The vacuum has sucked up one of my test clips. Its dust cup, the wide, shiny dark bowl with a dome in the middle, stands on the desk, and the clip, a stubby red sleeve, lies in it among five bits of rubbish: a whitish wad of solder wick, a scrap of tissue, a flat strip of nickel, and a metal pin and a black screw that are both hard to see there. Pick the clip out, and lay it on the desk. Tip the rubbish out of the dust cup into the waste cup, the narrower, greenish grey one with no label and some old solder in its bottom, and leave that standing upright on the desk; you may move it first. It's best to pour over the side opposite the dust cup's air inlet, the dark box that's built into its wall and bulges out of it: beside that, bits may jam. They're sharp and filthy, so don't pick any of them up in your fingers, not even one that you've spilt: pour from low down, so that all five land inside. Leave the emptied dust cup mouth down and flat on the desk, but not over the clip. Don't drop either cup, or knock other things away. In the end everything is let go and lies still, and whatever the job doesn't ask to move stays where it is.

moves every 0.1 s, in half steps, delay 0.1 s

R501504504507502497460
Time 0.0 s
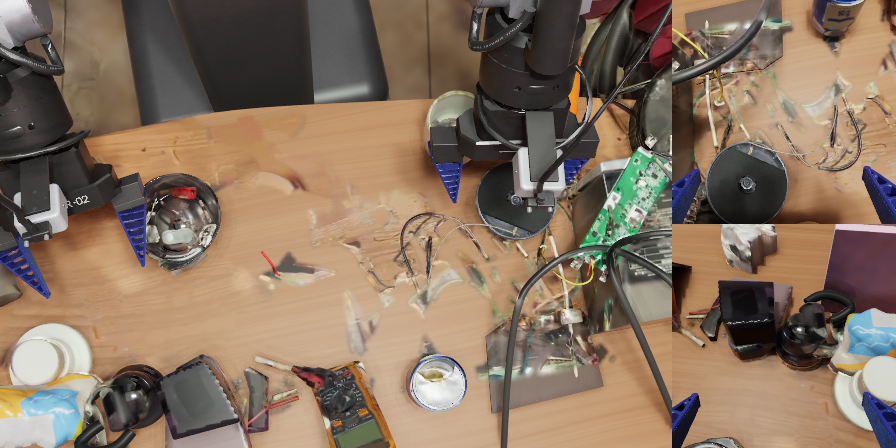C578 R435723283526560425405502468103e401677398 L544725305502584446400501497103e536686401

R504510511514502495460
R508514518527504492460e466508459
R510520527540506489469e455512438
R515524532548506487481
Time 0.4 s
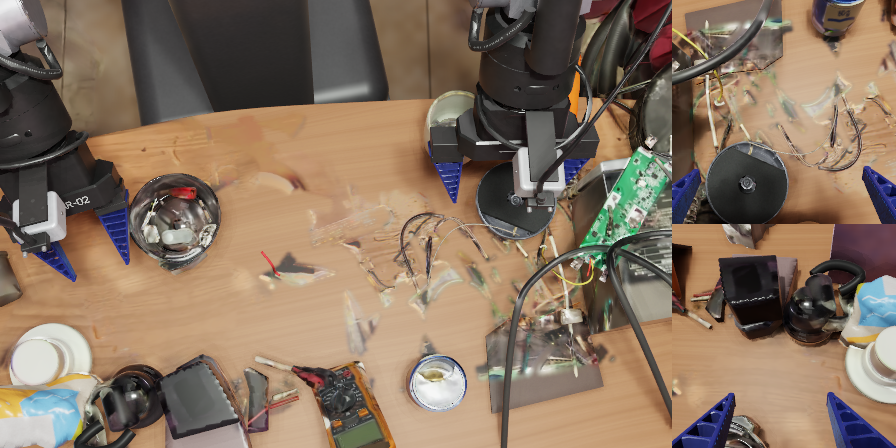C578 R436727288528573437405514473048e397679390 L544725305502584446400501497103e536686401

R514528536555508486492
R512530536555508486500e482514410
R512530536555508486500e480506411
R510534537553510494500
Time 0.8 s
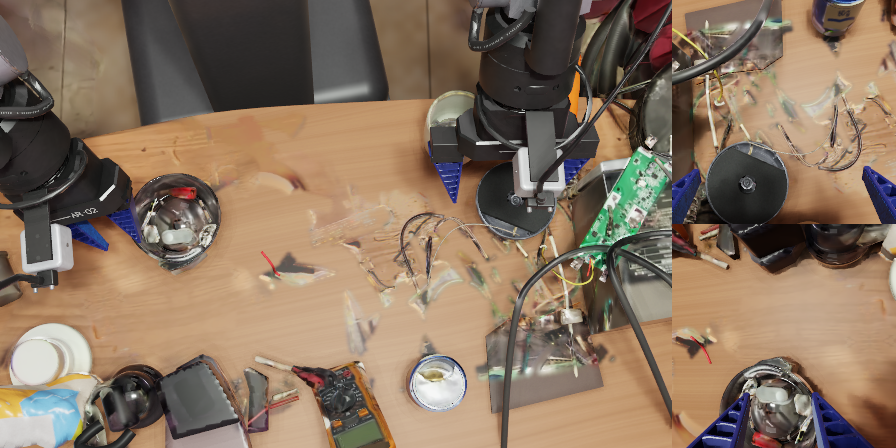C578 R440732295534587465406531486040e394681376 L544725305502584446400501497103e536686401

R515534534549510501500
R523532534540510511500e507500426
R529532535536510521500e507496426
R526534539535506527500
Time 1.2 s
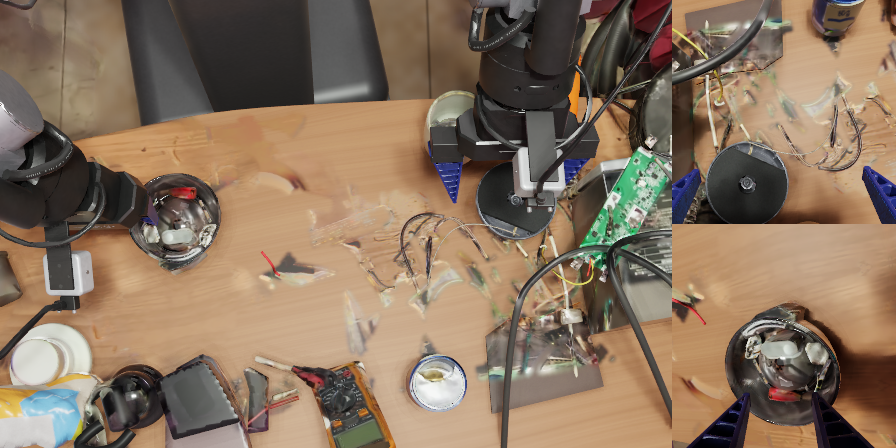C578 R443740304527596495404527507040e397682359 L544725305502584446400501497103e536686401

R529534535532506528500
R527530533529506525500
R524524530526504522500e527488436
R516518520519504517500e507484444
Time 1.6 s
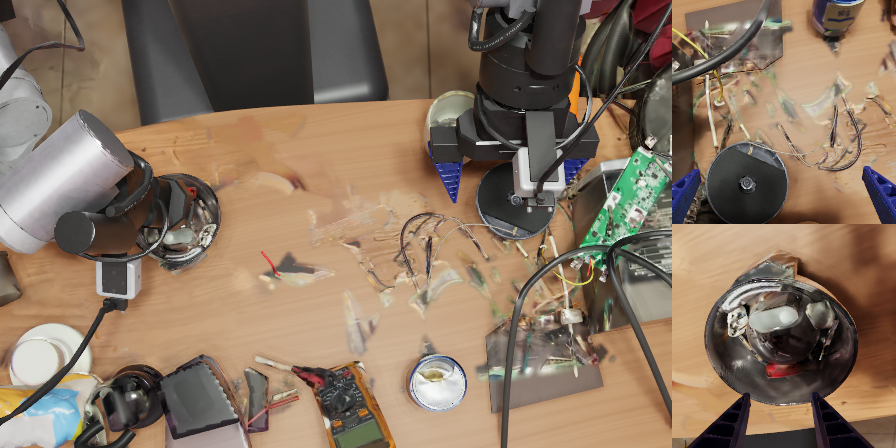C578 R449746311510598516402507516040e404682348 L544725305502584446400501497103e536686401

R506514510511500513500
R503506507504500507500
hold
hold
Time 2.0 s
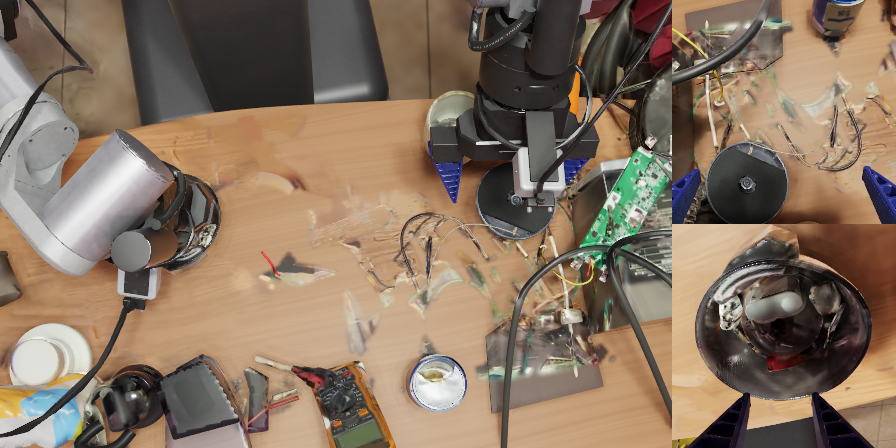C578 R450748312504598520401500517040e406681342 L544725305502584446400501497103e536686401

hold
hold
R499510504500492500500
R500518508500486500500
R499530514502478500500
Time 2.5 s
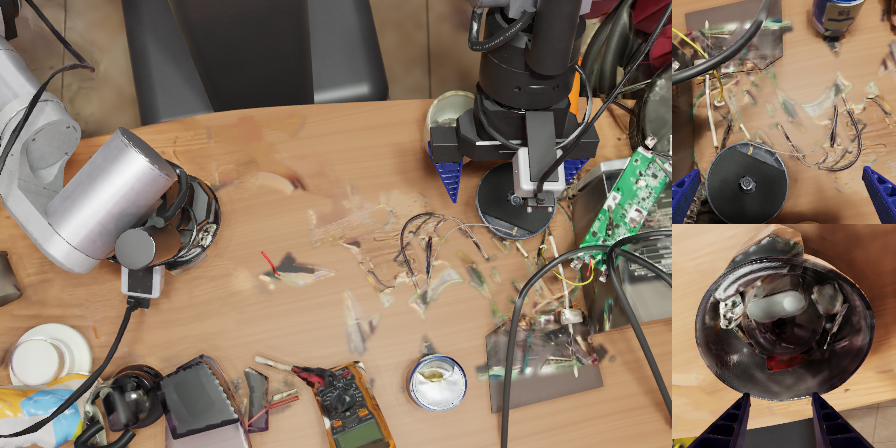C578 R450749313503598520401501513040e406680342 L544725305502584446400501497103e536686401

R496540516502474500500e481486477
R497544514500482502500e477484476
R492542508500492502500
R498532508
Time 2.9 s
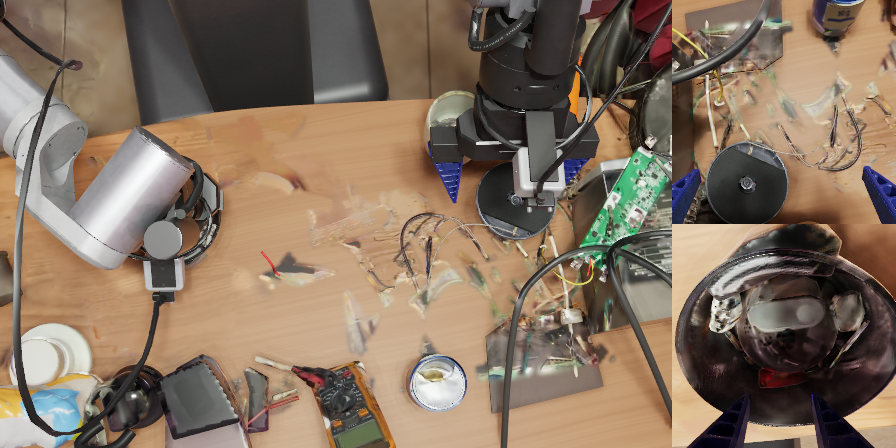C578 R450758316500598521400501499040e404679340 L544725305502584446400501497103e536686401

R497526505
R501518506
R499512506e491492488
R500506502e489490485
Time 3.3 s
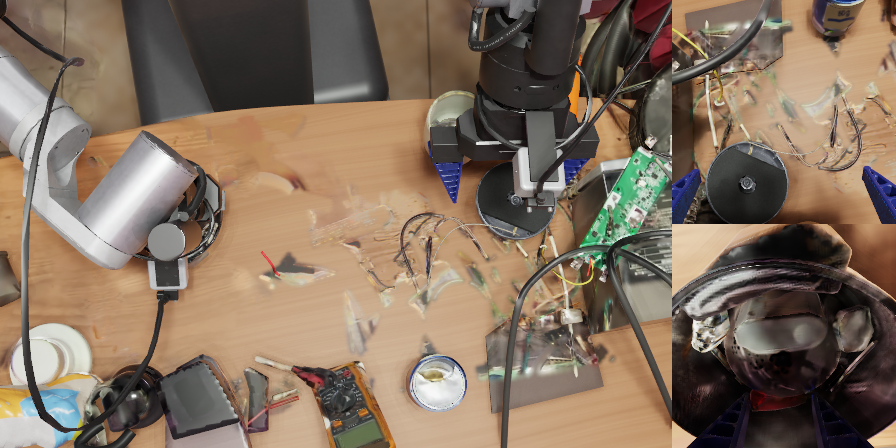C578 R450761317501598521400501499040e404679340 L544725305502584446400501497103e536686401

R495502497
hold
hold
hold
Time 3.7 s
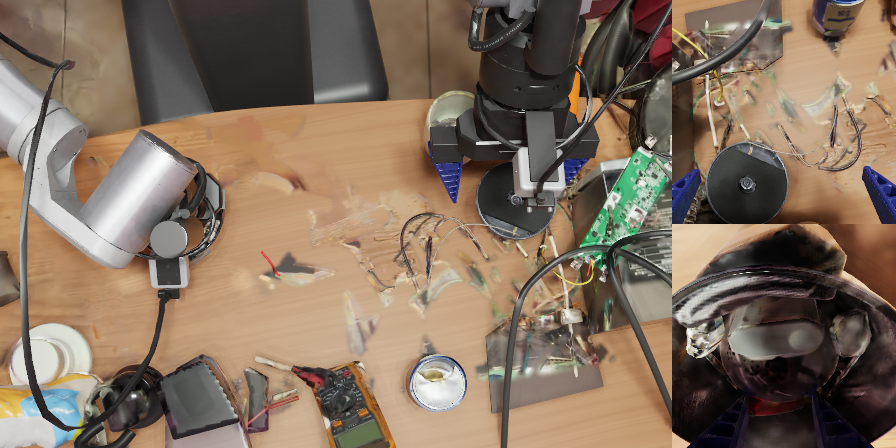C578 R450762317500598521400501499040e403678338 L544725305502584446400501497103e536686401

R500498502
R501498506
R501498506498500501490
R497500503500500502490
R498500501500500500494e491490486
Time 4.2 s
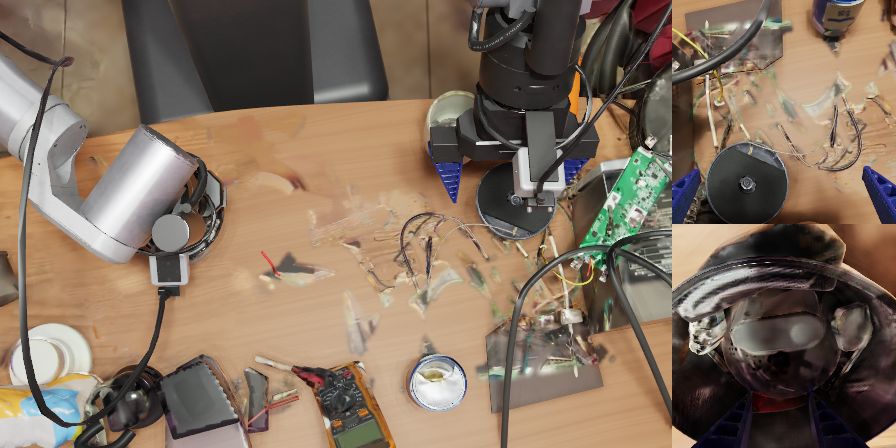C578 R450761318500598520400500499035e402678339 L544725305502584446400501497103e536686401

Re490488483
R497494497
R501486496
R502462492500500500506
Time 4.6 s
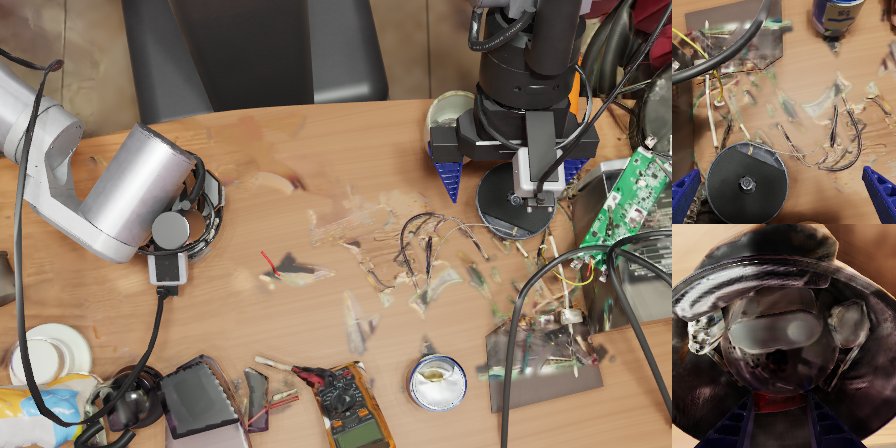C578 R450761318500598520400500499034e401677337 L544725305502584446400501497103e536686401

R501442486
R502444482e480472464
R503456488e478470462
R497478493
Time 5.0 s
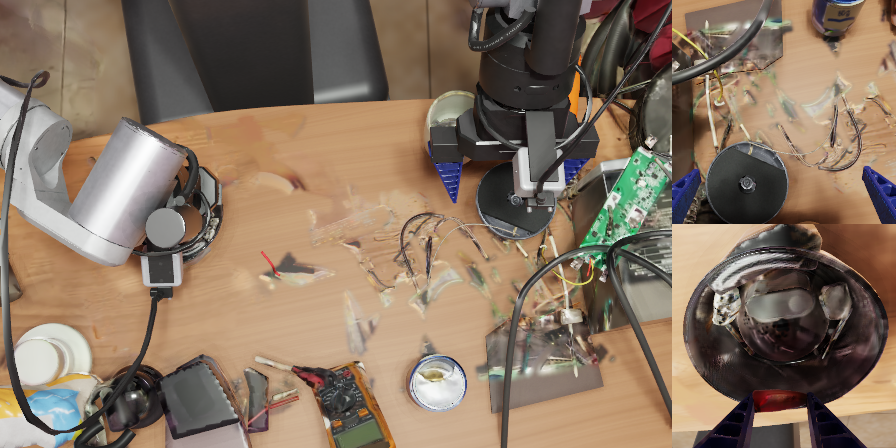C578 R450750315500598520400500500034e398674333 L544725305502584446400501497103e536686401

R500494500
R500500502
hold
hold
hold
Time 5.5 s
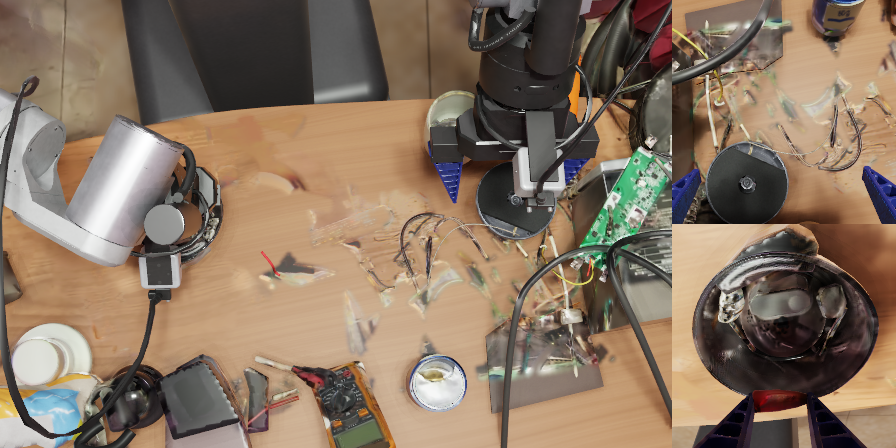C578 R450749315500598520400500499034e397672331 L544725305502584446400501497103e536686401

hold
hold
hold
R487500495498510500500
R475498492496518501500
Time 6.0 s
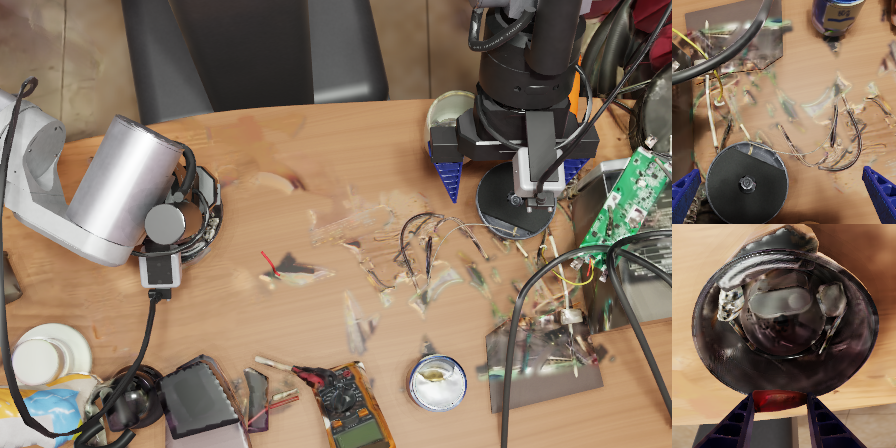C578 R449749315500598520400500500034e396672331 L544725305502584446400501497103e536686401

R450498484491536504500
R437498479488552506500e431480525
R423506476486558505500e426476534
R424514474485556505500
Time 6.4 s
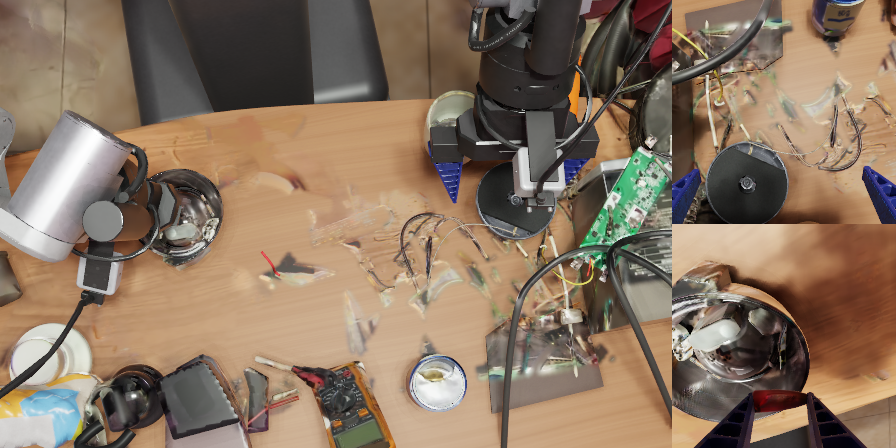C578 R439749311502599513405498530034e387670336 L544725305502584446400501497103e536686401

R427528479486554505500
R431538480488552506500
R445544487491542504500
R455544490493532503500
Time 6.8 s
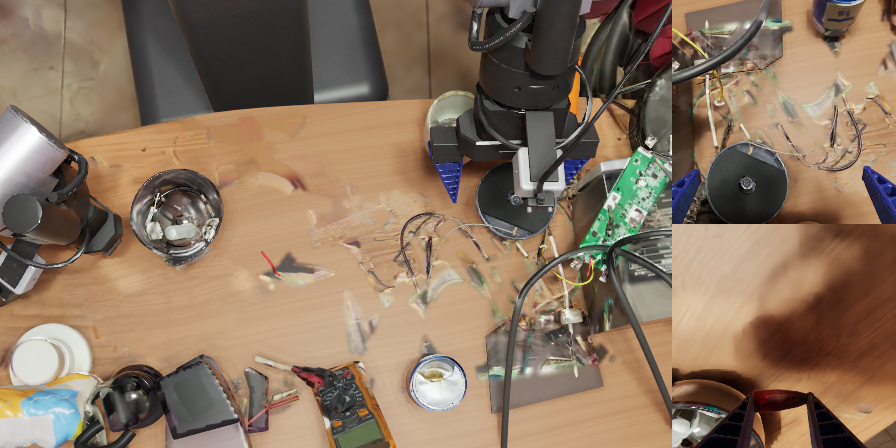C578 R425755306501600502423499563034e378669345 L544725305502584446400501497103e536686401

R477536495498520501500
R488530499500510502500
R498518500
R499510504
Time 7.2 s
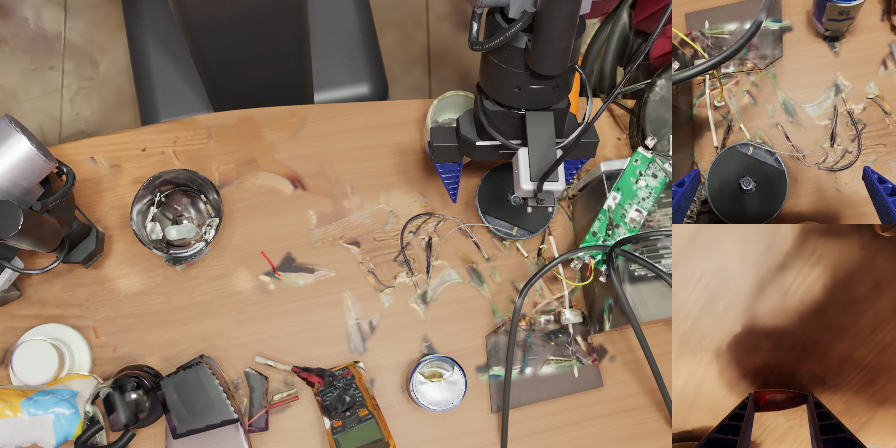C578 R420762305500600500431500573034e378670348 L544725305502584446400501497103e536686401

R501504502
hold
hold
hold
R501502502500500500515 L498502508
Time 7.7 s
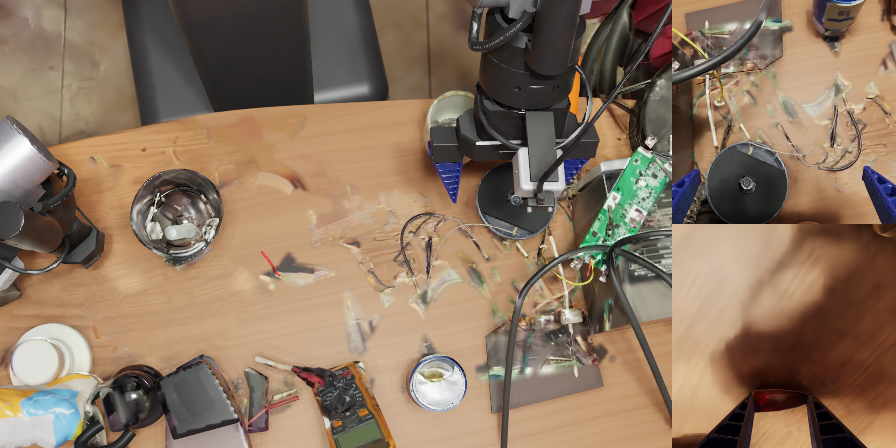C578 R420763305500600500431500573034e378670348 L544725305502584446400501497103e537686401

R500502502500500500515 L499506514498502500500
R500492500500500500510 L495514530496506501500e535480553
R500484500 L494518544496508501500e547470572
R500472498498516500500 L494526560496512499500
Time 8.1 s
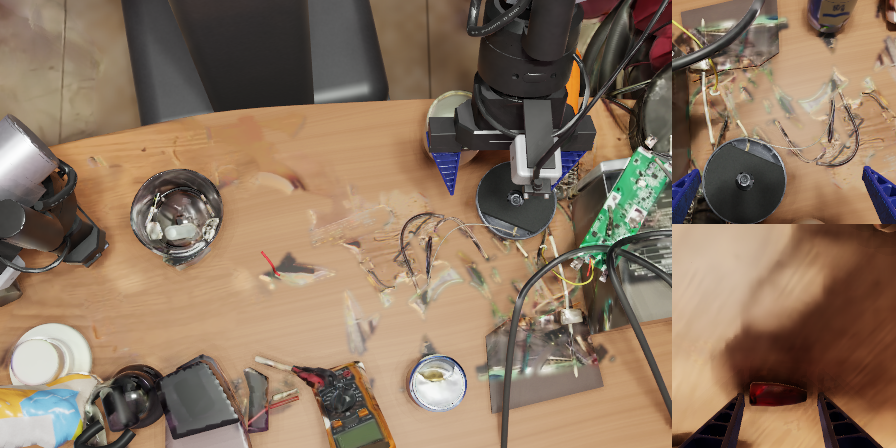C578 R420761305500600500431500573048e377670349 L544727310500583444400501500103e540682410

R499464498500530500500 L489526565494512501500
R499466498500548500500 L489530573495512503500
R499470498498562500500 L489530573495512503500e512438589
R502474500498568500500 L493530572494512501500e513434583
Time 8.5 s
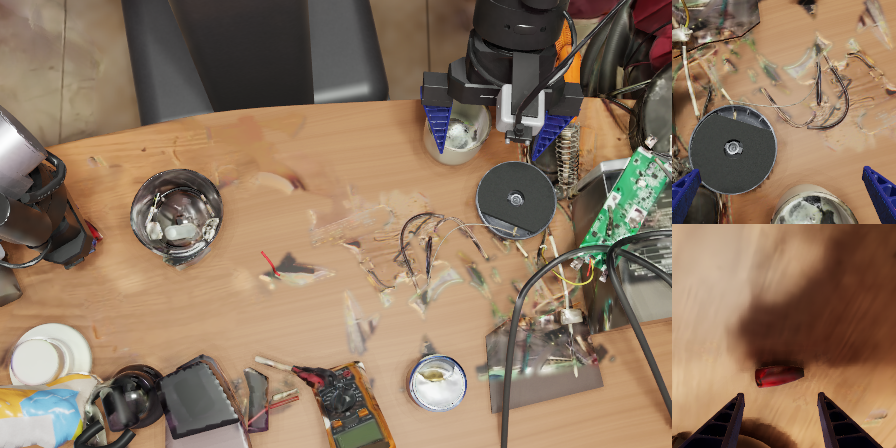C578 R420756305500600500454500589048e377670351 L542731321495580440400500509103e542674426

R500474498500570500500 L489532573494512501500
R500474498500570500500 L491532574496510501500
R500474498498572500500e522522536 L491534576498512501500
R502476499498568500500e523520534 L490540578501510504500
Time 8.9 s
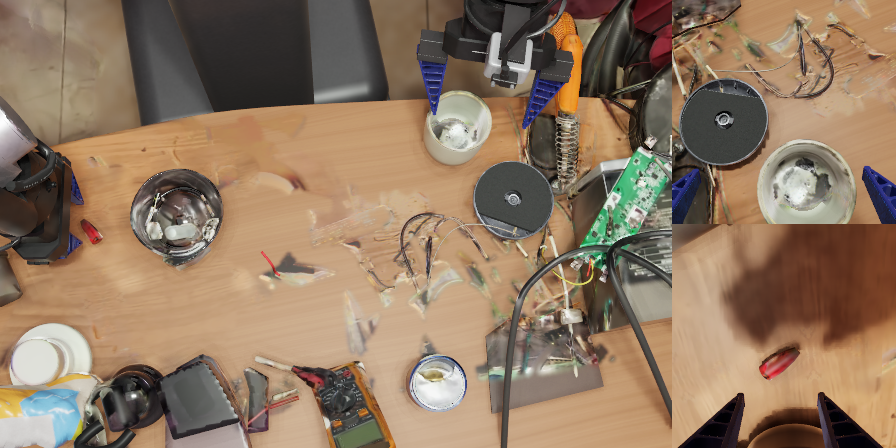C578 R420751305499600500505500600048e379673357 L540735333489575435402501518103e544662440

R500478500499564498500 L493534566500508502500
R499482498498546500500 L495516538498506500500
R498488500500530500500 L495514530500504500500
R500492498500514500500 L497506512
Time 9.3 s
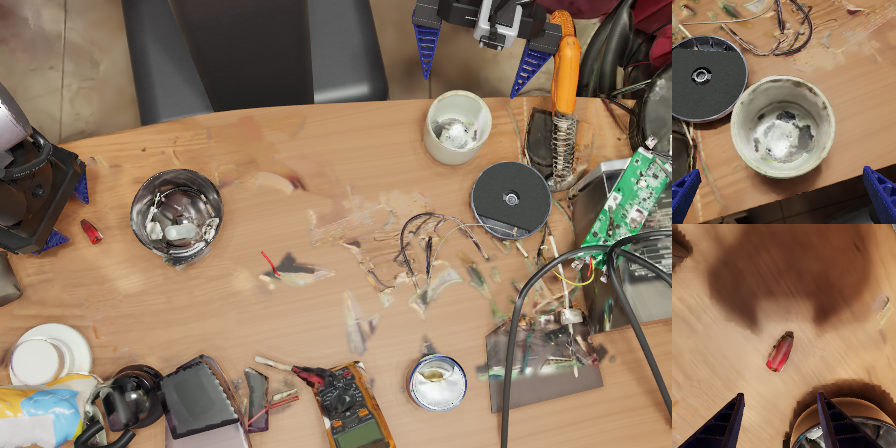C578 R420747305500600500543500590048e383676362 L538740344485574435403500523103e548653445

Re493494496 L500504508
Re491494496
hold
hold
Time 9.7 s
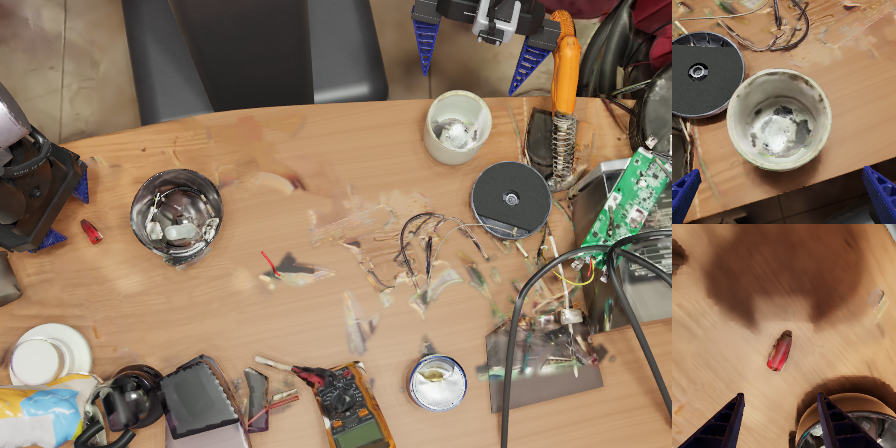C578 R420747306500600500547500588048e382676362 L538741345484574435403500524103e549652445

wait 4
L498504491
L497510485
L495518470
L492526463
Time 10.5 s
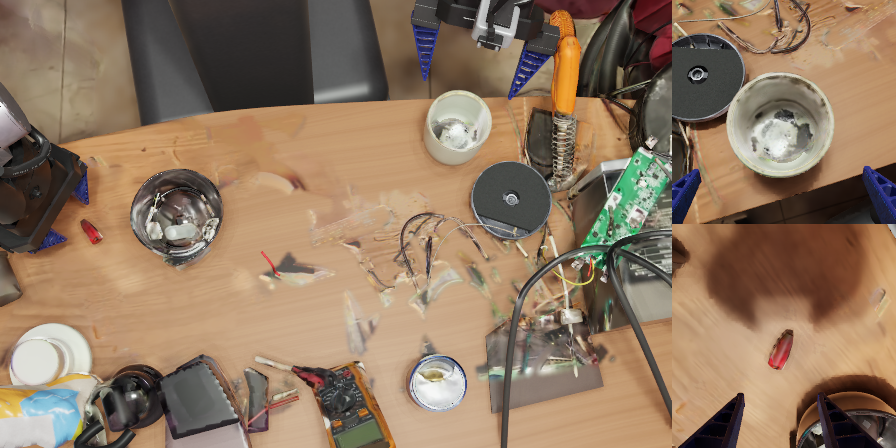C578 R420747305500600500547500588048e382676362 L538742343485574435403501524103e548654444

L491530461
L492532465
L494528474500500502492
L494522480500500502492
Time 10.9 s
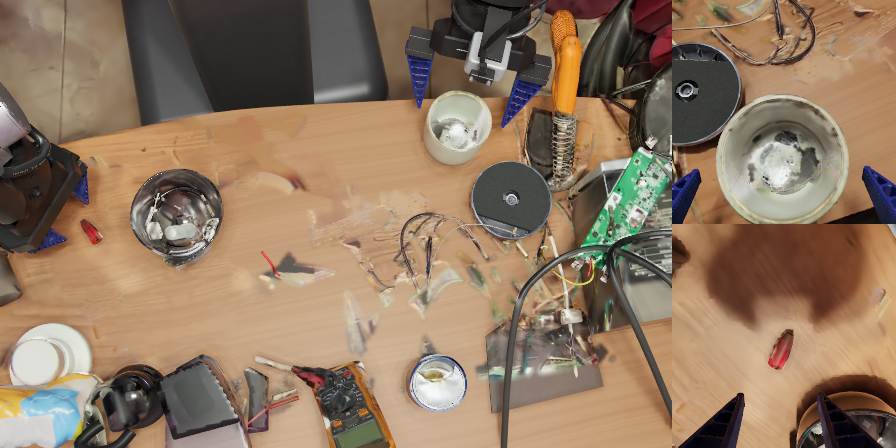C578 R420746305500600500547500588048e382676362 L537749336484574435403500524101e546662438

L494514488500500500491
L496508491500500500495
L497504495500500500476
L499502496500500500478
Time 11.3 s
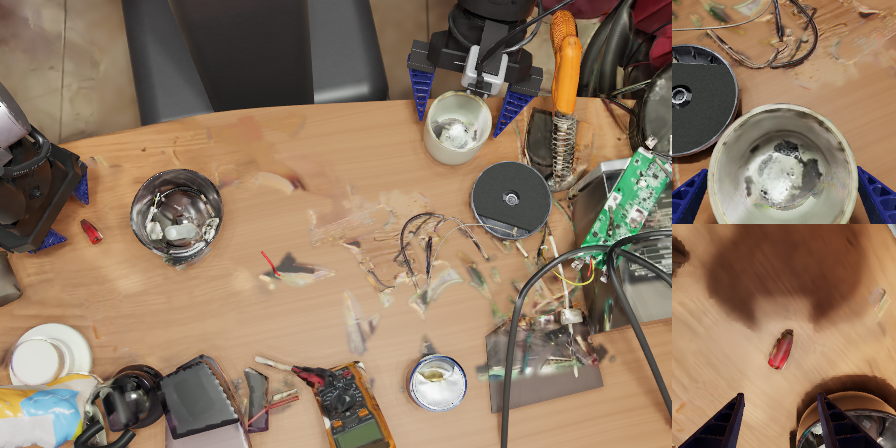C578 R420747305500600500547500588048e382676362 L536750334484574435403500523088e546664437

L499502498500500500488
L499502498500500500494
L498502500500500500494
L498502500500500500494
L496494499502500500504
L492486498
